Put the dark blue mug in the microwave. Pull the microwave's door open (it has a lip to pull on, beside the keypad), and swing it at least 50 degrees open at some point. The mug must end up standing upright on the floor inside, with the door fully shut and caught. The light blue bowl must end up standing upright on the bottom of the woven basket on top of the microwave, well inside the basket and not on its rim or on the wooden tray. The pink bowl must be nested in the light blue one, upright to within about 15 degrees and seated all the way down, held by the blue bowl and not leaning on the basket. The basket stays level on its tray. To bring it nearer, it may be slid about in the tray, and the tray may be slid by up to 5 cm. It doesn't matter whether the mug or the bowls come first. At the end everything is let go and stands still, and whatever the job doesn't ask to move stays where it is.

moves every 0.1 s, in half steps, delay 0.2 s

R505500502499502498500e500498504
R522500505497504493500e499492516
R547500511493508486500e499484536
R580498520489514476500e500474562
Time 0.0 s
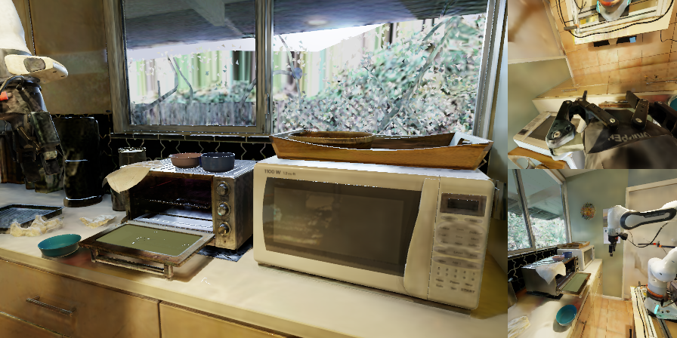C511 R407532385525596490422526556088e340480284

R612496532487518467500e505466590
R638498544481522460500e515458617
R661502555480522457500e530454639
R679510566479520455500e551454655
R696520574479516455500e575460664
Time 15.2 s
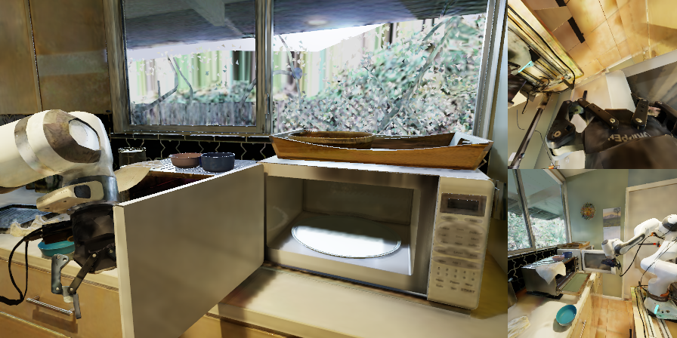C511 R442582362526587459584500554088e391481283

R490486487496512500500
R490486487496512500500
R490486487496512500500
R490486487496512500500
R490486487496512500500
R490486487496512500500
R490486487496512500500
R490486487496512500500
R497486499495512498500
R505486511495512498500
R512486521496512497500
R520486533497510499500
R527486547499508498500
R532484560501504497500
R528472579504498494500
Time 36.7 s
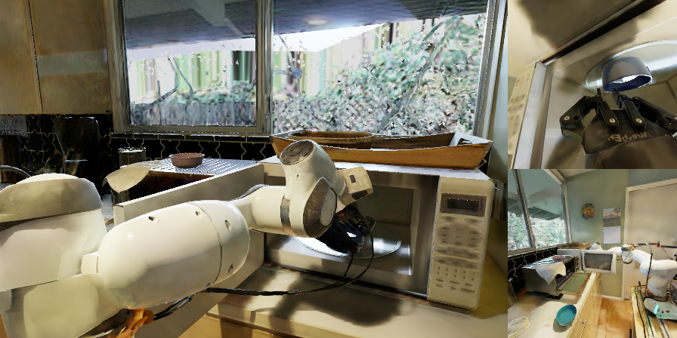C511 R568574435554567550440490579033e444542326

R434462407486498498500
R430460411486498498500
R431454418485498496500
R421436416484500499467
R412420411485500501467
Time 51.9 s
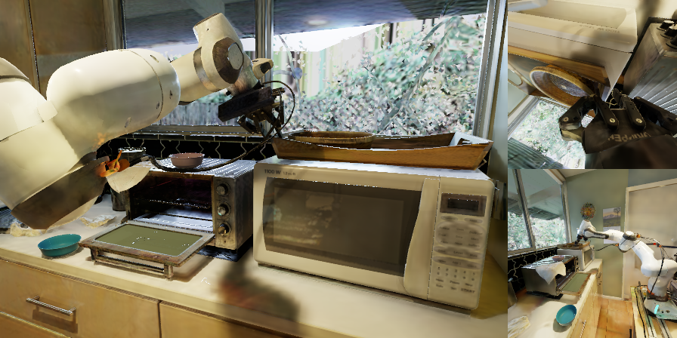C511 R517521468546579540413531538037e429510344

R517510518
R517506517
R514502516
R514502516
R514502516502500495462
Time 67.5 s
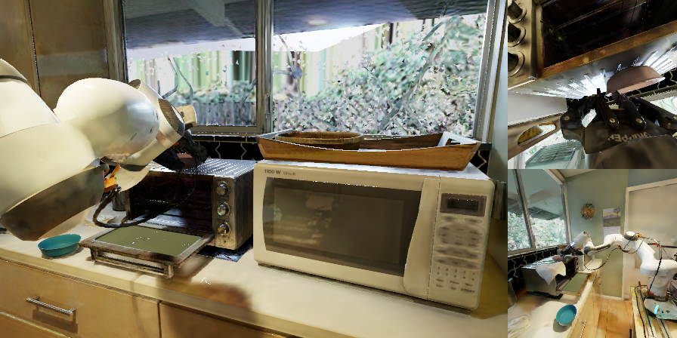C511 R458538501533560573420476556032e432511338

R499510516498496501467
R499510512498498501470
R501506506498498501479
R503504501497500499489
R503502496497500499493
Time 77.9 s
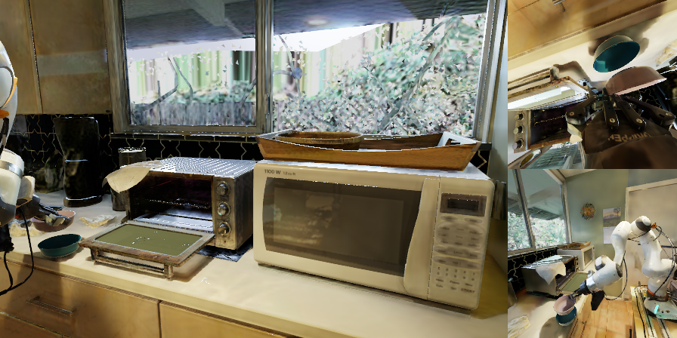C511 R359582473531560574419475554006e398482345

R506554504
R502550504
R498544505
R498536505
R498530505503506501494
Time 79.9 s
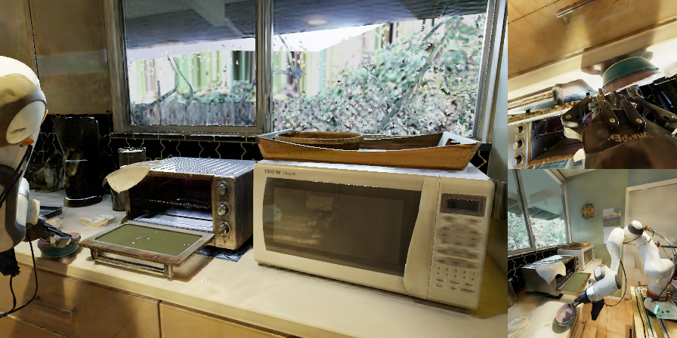C511 R360597474532560574420476554028e402489354

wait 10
R499508498499500498500
R499514498498500496500
R499520498496500495500
R499524498496500495500
R498528501495500494500
R498528501497500493500
R497526504497500493500
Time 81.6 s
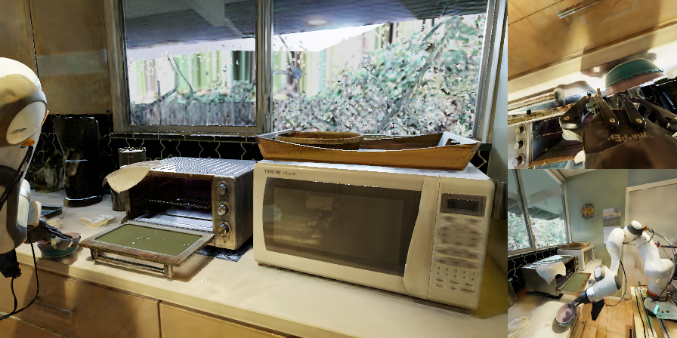C511 R361599473532560573420477555033e402490355

R498520505497500495500
R498514505
R498512505
R498510505
R496510506498500496467
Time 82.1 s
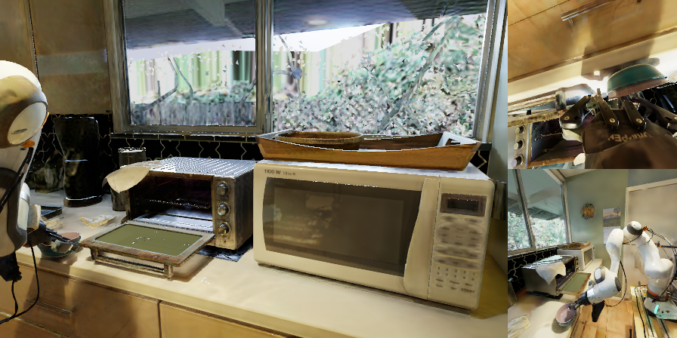C511 R361601473533560573419478555033e402490356

R496510506496500497467
R495510504497500499470
R498506505497500499479
R499504503498500501488
R500506500498500501490
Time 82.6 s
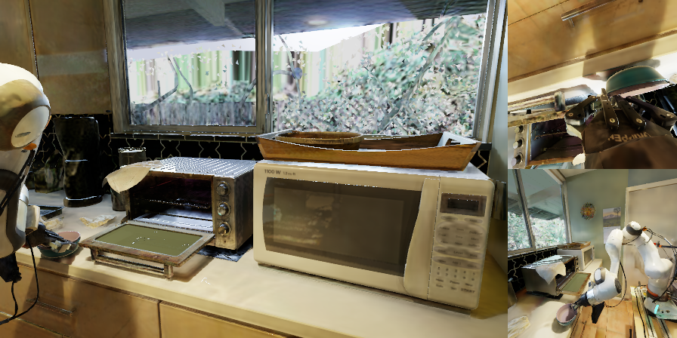C511 R361601474534560572419480555009e402491357

R501506497498500501490
R502506495498500501491
R501506493
R501506493
R501506493
R501506493
R501506493
R501506493
R501506493
R501506493
R501504493
R501504493
R499504494
R499504494
R499504494
R499504494
R499504494
R499504494
R499504494
R500458480
R499410465
R503364454
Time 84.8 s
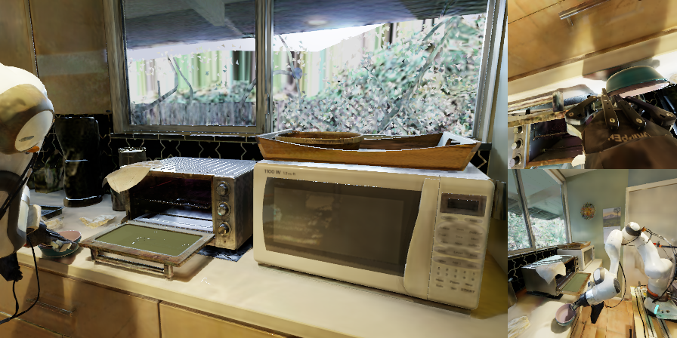C511 R361601474534560572419480555009e403490354

R512328455
R530322455505502491491
R540334453504502489491
R553350458502504490491
R567354464501504493491
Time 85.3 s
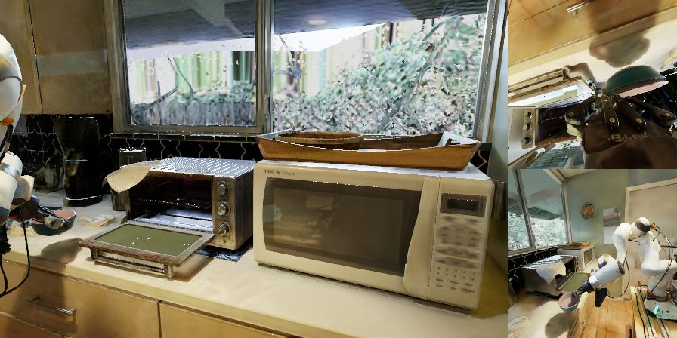C511 R363579467533562571420479556009e404484338

R588360470503506496491
R600362473504508498491
R613372473502508499491
R619382475502508499491
R612398481502508499491
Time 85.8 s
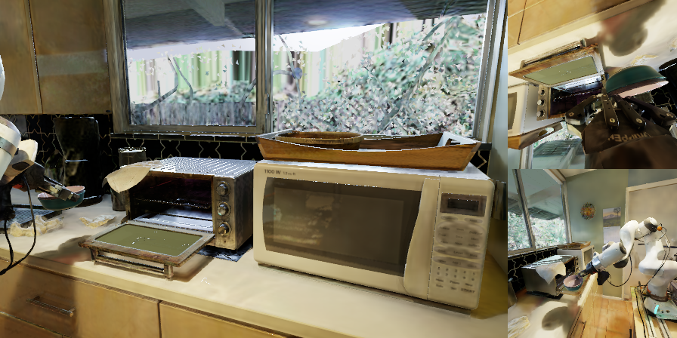C511 R377558460538561569421483559009e411484318

R602412487504508498491
R593420492504508498491
R590422495503510496491
R592420499503510496491
R595420500505510496491
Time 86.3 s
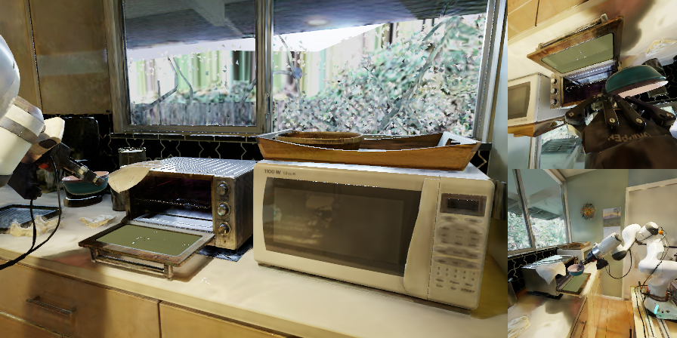C511 R397547456541562567423484562009e419492305

R597420499505510496491
R598422498502510495491
R600424497502510495491
R601424499503510496491
R604426500503510496491
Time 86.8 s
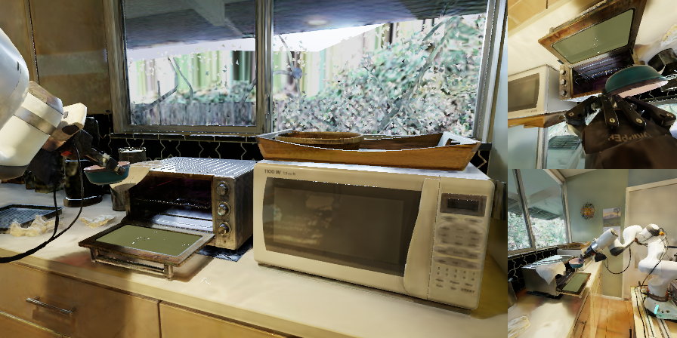C511 R413539455545562565425486565009e421495299

R603428498503510496491
R603428498501510497491
R603426498501510497491
R603424498501510497491
R605424497503512496491
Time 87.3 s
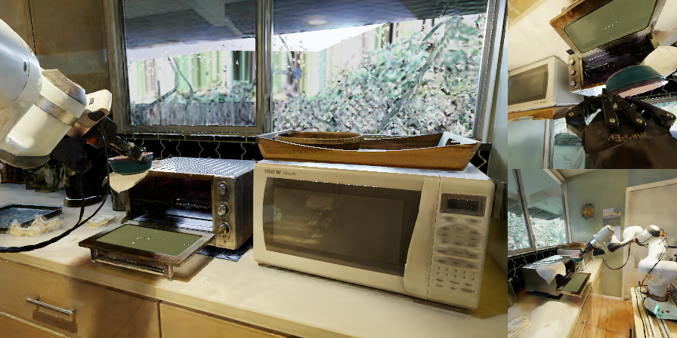C511 R430532453548561563428487568009e423498296

R604424496503512496491
R604426496503512496491
R605426493500510496491
R605424493500510496491
R605424493500510496491
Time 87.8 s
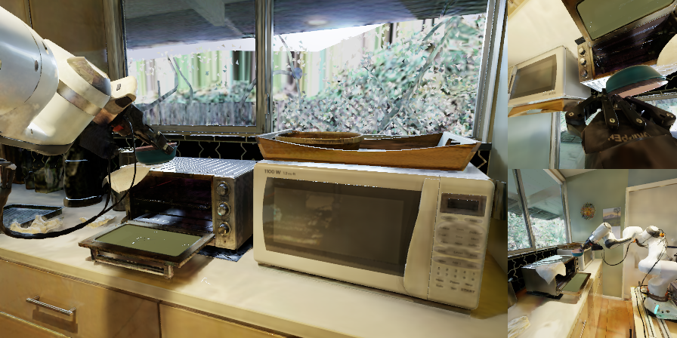C511 R447525452551561560431488571009e424499295

R604422496503510496491
R604422496503512496491
R601422499503510496491
R601424499501510497491
R602424501501510497491
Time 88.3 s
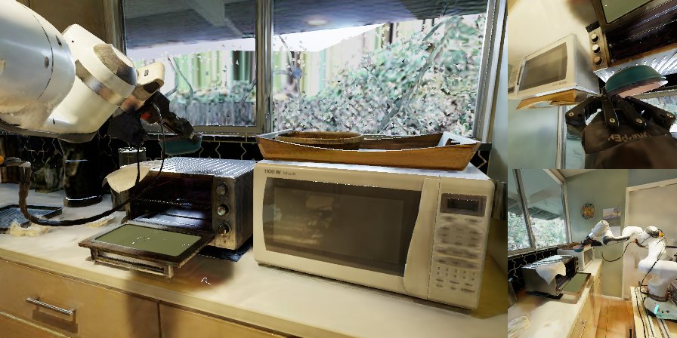C511 R465518450555560557434490574009e425500295

R602424501501510497491
R602424501501510497491
R604426500503512496491
R604426500503512496491
R606430501501512497491
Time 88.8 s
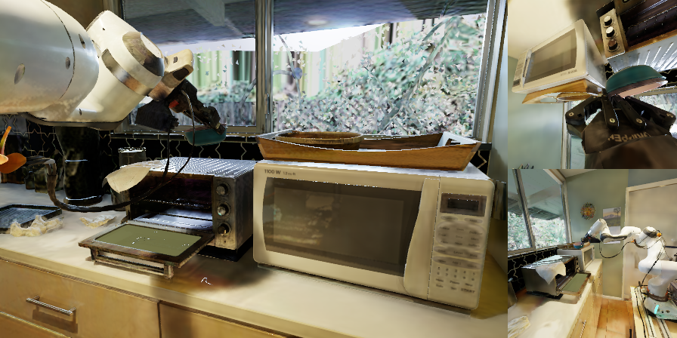C511 R482512449558560555436492576009e427501299

R609432502501512497491
R610432504501512497491
R610434504500512496491
R610436504502512495491
R610438504502512495491
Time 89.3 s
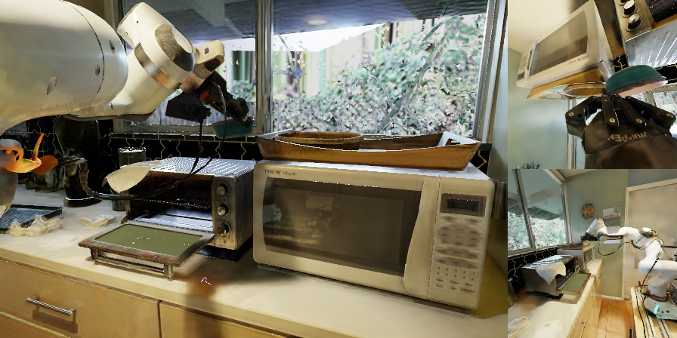C511 R500508450561560552439493579009e429503305

R611442506503512496491
R613444506503510496491
R613446506503510496491
R614452508503510496491
R614456508503510496491
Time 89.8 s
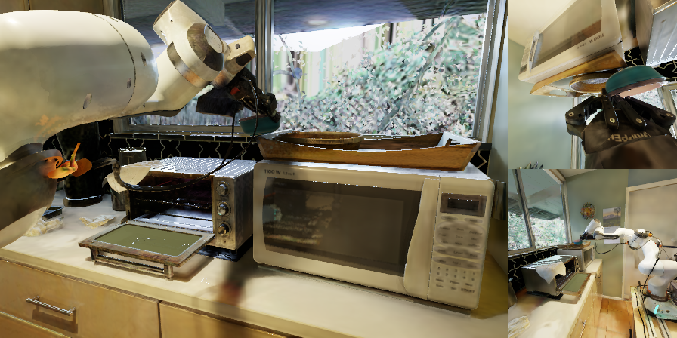C511 R518506451564560549443495582009e432505315

R610458508505510496491
R587458506505508496491
R578456501505508496491
R570454498505508496491
R566454495505510496491
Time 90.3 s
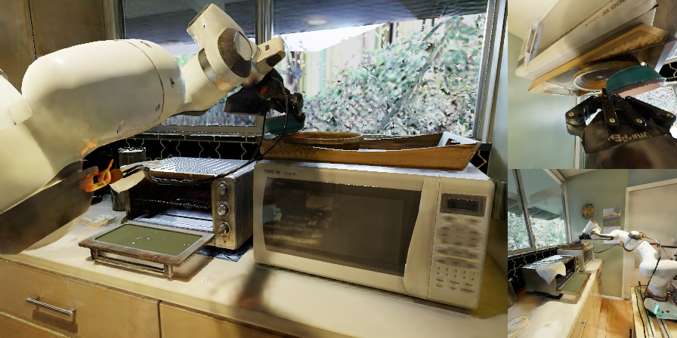C511 R533506454565560546445496583009e434510328

R561458494505510496491
R555460490505508496491
R550462488505508496491
R546462485505508496491
R543464484505508496491
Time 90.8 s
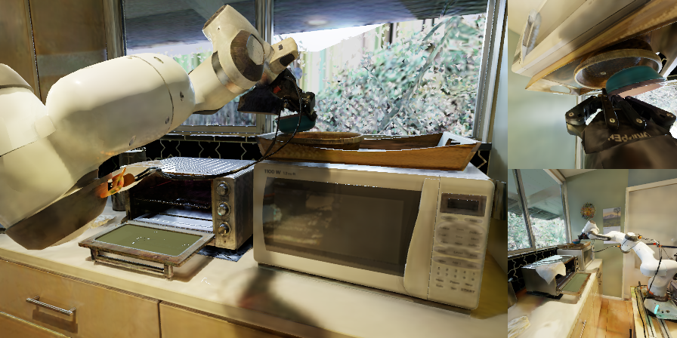C511 R541505457566560546446496584009e433513337

R542464485505508496491
R540466486505508496491
R534466484505508496491
R527466483505508496491
R524466480503508496491
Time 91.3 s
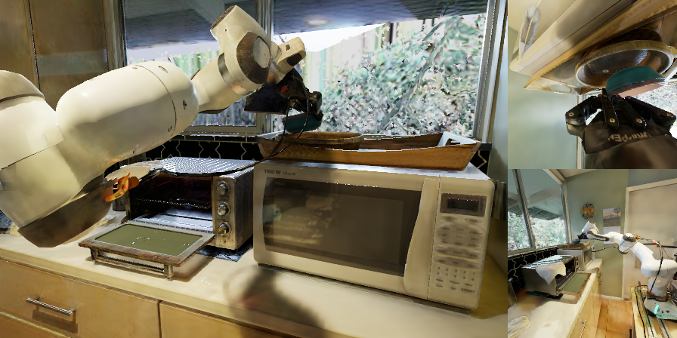C511 R545505457566560545446496584009e433515343

R521466479503508496491
R520466477503508496491
R518468478503508496491
R515472480503506496491
R509478487
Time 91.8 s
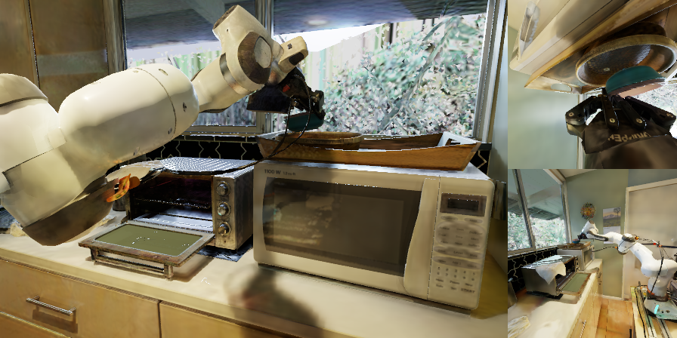C511 R547504457567559545447496585009e432515345

R501484493
R497490499
R496496502
hold
R498504501
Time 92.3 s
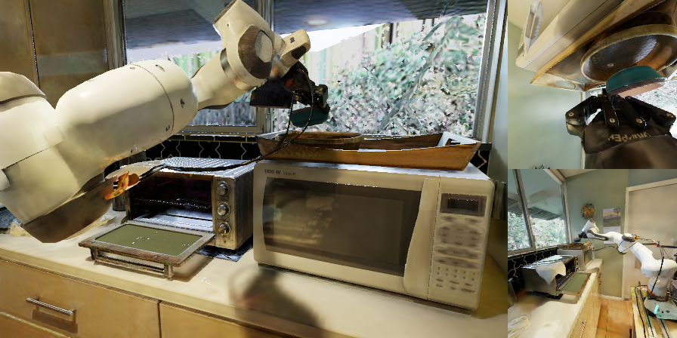C511 R548501455569558544449496586009e431515345

R500504500
R500504500
R500504500
R500504500
R500504500
R500504500
R500504500
R507528510
R514552520502500504491
R521572530
R523574535504500505491
R522558534506500504491
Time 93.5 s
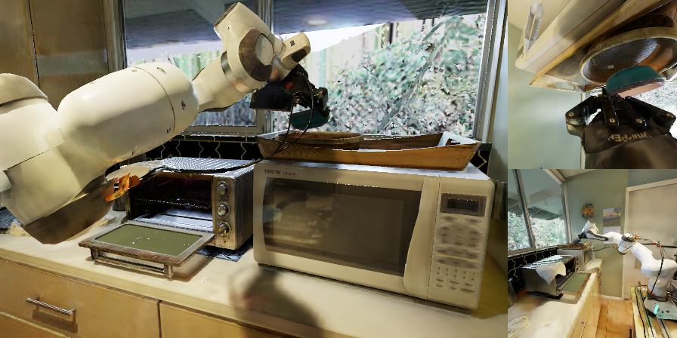C511 R549504456569559543449496586009e432516346

R519544526507500501491
R516532519506500499491
R514524511506500499491
R512520507
R510516507
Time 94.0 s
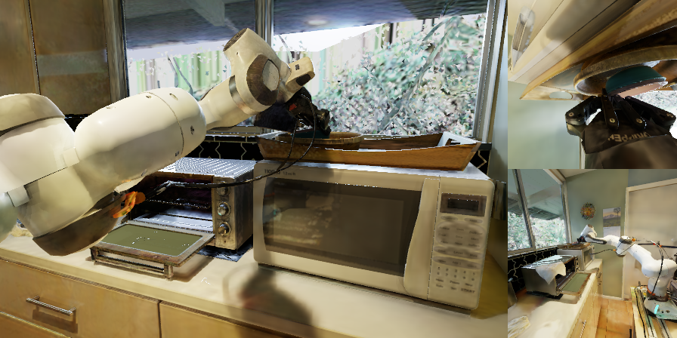C511 R551516460567560543449494586009e432521350

R508516507
R505516506
R503518507
R503516505
R502512504
